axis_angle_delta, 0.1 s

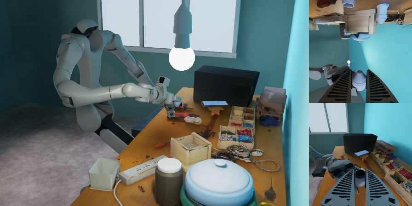R 531 15 236, 18 91 -37, 98 -19 1, 32. L 534 14 201, 52 -82 25, 84 54 0, 41. Camera 1074 -1590 828, -36 87 -34, 92 39 0

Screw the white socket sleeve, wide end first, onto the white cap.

right position: -0.1 -0.2 -0.9; rotation: -0.68 0.55 -0.49 1.1; gripper: 2.6
left position: -0.1 -0.1 0.1; rotation: -0.69 -0.69 0.21 0.2; gripper: 2.6
